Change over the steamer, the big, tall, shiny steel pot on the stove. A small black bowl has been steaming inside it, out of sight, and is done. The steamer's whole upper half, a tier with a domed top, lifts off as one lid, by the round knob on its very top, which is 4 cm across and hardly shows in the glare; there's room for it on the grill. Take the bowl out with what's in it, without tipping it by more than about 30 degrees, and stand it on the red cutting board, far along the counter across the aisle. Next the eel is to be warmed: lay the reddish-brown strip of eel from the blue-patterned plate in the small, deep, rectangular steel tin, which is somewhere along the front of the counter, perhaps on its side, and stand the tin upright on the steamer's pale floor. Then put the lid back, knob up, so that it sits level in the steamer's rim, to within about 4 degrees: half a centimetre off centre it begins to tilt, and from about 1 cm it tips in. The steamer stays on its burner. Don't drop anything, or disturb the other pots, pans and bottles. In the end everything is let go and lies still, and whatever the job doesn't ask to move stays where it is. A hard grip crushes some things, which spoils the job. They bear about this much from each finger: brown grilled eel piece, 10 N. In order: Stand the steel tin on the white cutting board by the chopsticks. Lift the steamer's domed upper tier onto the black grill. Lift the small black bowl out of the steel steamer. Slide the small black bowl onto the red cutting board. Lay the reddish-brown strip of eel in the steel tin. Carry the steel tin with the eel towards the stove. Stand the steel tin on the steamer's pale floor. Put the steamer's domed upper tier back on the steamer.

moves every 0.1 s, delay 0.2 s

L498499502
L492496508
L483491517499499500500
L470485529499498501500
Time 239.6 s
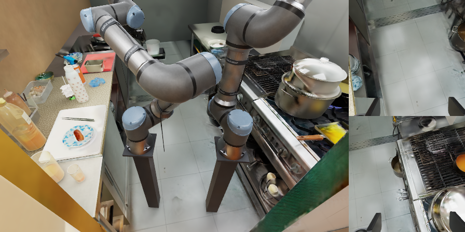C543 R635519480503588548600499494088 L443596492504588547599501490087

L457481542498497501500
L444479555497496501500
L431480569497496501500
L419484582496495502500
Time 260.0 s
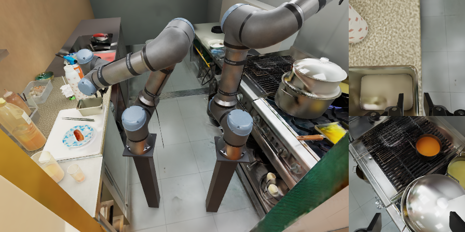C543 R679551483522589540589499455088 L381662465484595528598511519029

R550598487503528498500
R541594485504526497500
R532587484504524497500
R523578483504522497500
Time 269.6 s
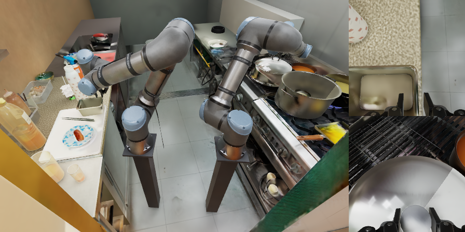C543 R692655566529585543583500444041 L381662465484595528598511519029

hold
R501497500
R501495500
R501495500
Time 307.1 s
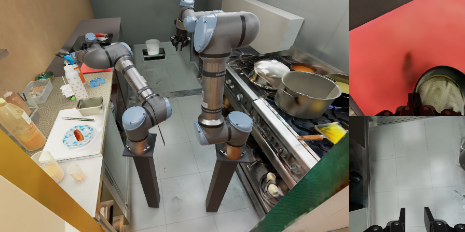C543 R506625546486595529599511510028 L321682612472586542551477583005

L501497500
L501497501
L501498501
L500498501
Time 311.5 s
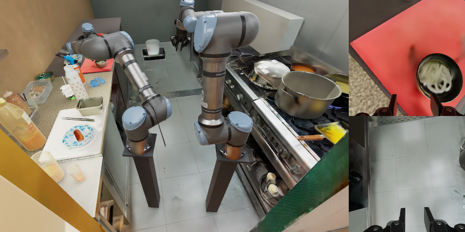C543 R506625546486595529599511510028 L330660595475590535555483582047

L561443393483511494500
L552456412486509495500
L565455395485510494500
L576458383484511492500
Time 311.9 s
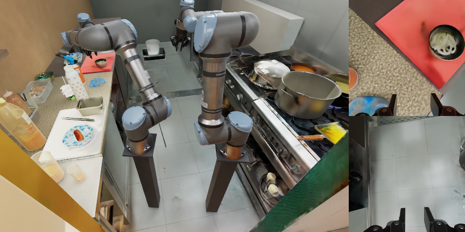C543 R506625546486595529599511510028 L341646572482595525561491579047

L563468404487509494500
L574470393486510492500
L580476389486511492500
L564483411489508493500
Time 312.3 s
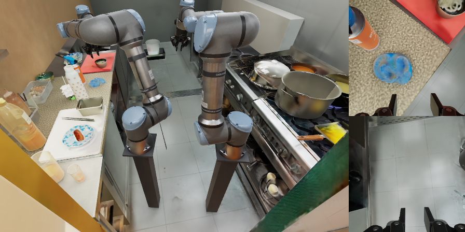C543 R506625546486595529599511510028 L355637551487598516566496575047

L568487408489509493500
L566492413490508493500
L563495420491508493500
L552498435493506494500
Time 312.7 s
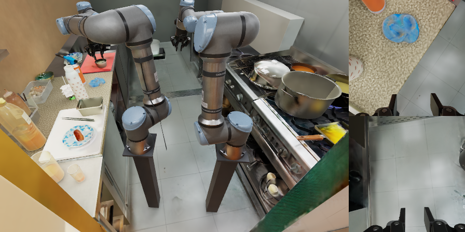C543 R506625546486595529599511510028 L373631524495600506572500569047

L536500456495504496500
L521501474497503497500
L511501486
L505502493
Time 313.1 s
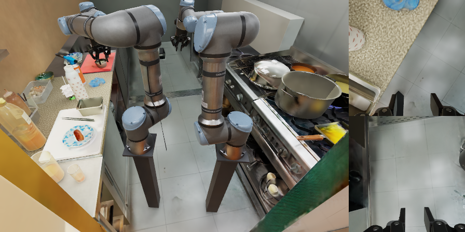C543 R506625546486595529599511510028 L385630510499600501575500566047

L503502496
L502502498
L501502499
hold
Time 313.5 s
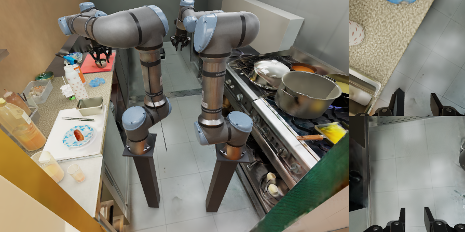C543 R506625546486595529599511510028 L386630508500600500576500565047

hold
L495502497
L483508485
L467517466
L449527443
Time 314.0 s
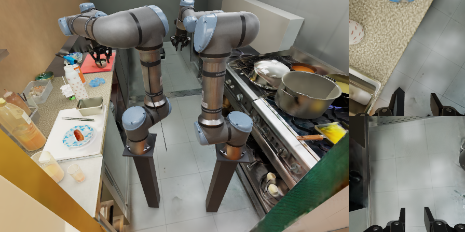C543 R506625546486595529599511510028 L386631507501600500576500565047

L435538417
L427548392
L442540410
L445546394
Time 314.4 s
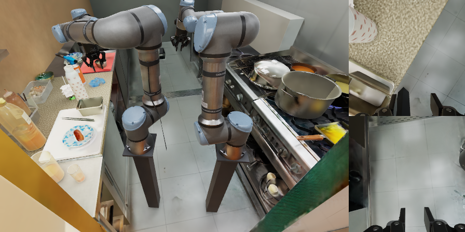C543 R506625546486595529599511510028 L375637496501600500576500565047

L453551380
L465541402
L472547388
L482551379
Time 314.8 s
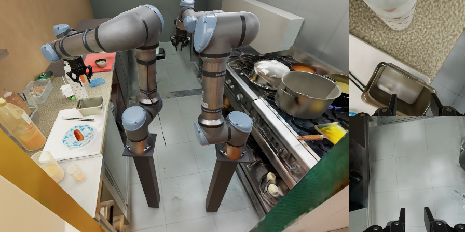C543 R506625546486595529599511510028 L360648470501600500576500565047

L489541403
L498545395
L508546396
L516548395
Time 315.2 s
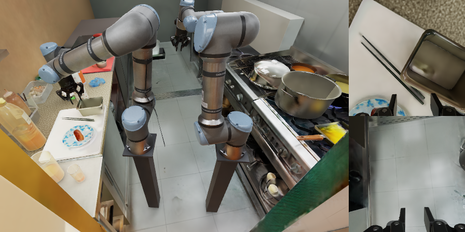C543 R506625546486595529599511510028 L354661441501600500576500565047

L522546403
L523540419
L520530441
L514519462
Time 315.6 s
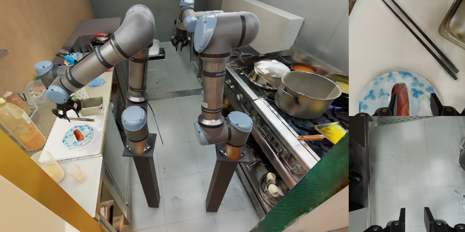C543 R506625546486595529599511510028 L357671419501600500576500565047

L508511478
L504505489
L502502494
L500500497
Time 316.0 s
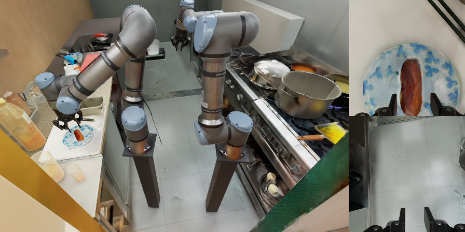C543 R506625546486595529599511510028 L361677408501600500576500565047

hold
hold
hold
hold
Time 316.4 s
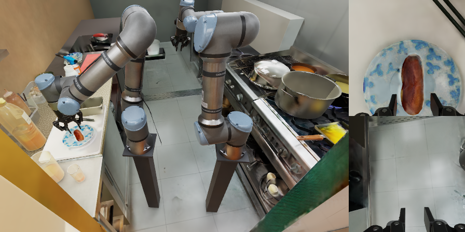C543 R506625546486595529599511510028 L361677407500600500576500565047

hold
L499504501
L499508502
L499512502
L500514503
L500514503
L500514503
L500513503
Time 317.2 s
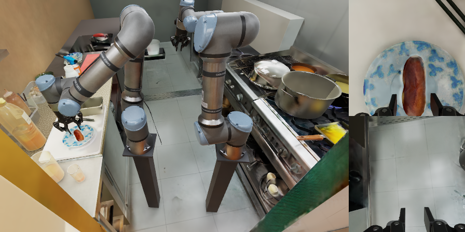C543 R506625546486595529599511510028 L361679407500600500576500565047

L500512502500501500500
L500511502
L500510502
L501509502
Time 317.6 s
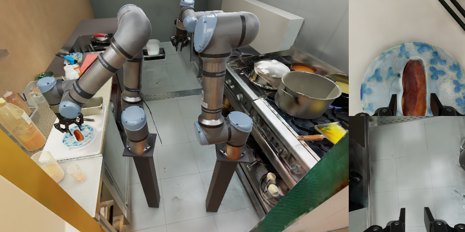C543 R506625546486595529599511510028 L360682407500600500576500565047

L501508502
L501508502
L501507502
L501506502
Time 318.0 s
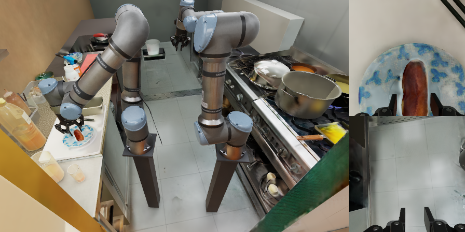C543 R506625546486595529599511510028 L360684408500600500576501565047

L501506502
L501506501
L501506501
L501506501
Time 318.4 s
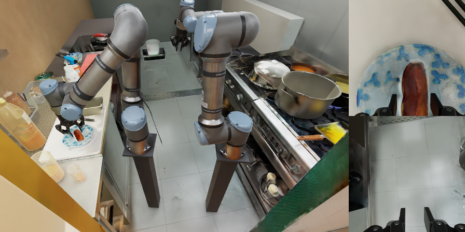C543 R506625546486595529599511510028 L360685408500600500576501565047

L501505501
L501505502
L501505502501501500500
L501506502
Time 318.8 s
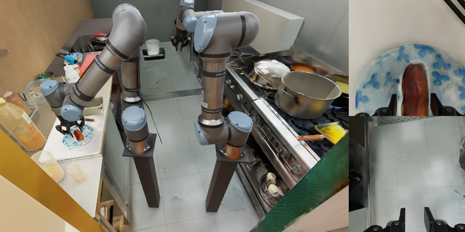C543 R506625546486595529599511510028 L360686408500600500576501565047

L501506502
L501505501
L501504501
L501502501
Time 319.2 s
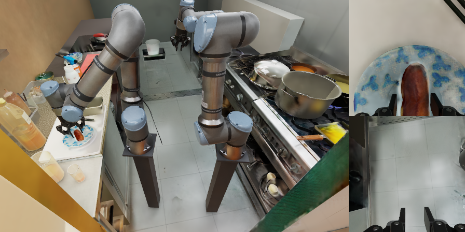C543 R506625546486595529599511510028 L360687408499600500577500564047

L501502501
hold
hold
hold
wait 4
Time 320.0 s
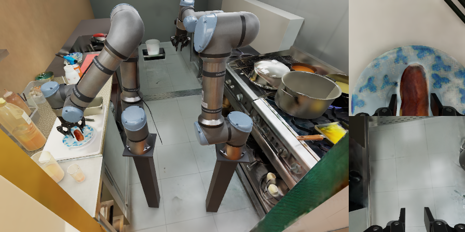C543 R506625546486595529599511510028 L360688408500600500577500564047

L500499500499500500492
L500499500499500500492
L500499499499500500492
hold
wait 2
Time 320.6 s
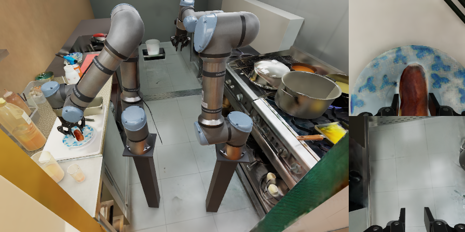C543 R506625546486595529599511510028 L360688408500600500577500564040

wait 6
L500495501
L500489501
L500483500
L500479500
L500477500
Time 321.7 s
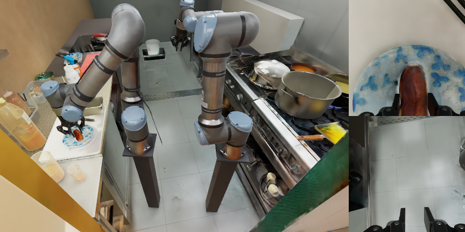C543 R506625546486595529599511510028 L360686408500600500577500564040

L500476500
L500476500
L500475500
L500475500
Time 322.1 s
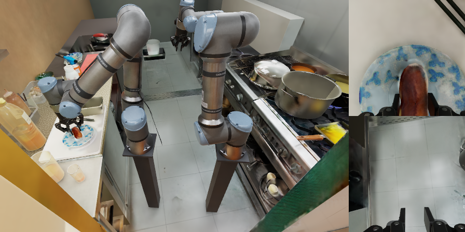C543 R506625546486595529599511510028 L360680408500600500577500564040

L500475500
L500475500
L500475500
L500475500
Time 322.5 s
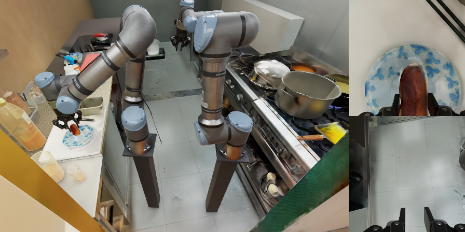C543 R506625546486595529599511510028 L360675408500600500577500564040

L500475500
L500481500
L500488500
L500493500
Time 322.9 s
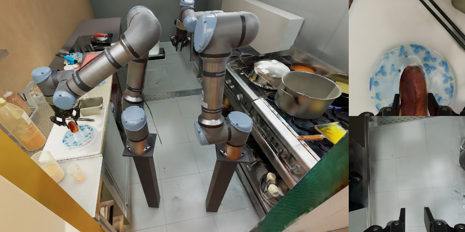C543 R506625546486595529599511510028 L360668408500600500577500564040

L500497500
hold
hold
hold
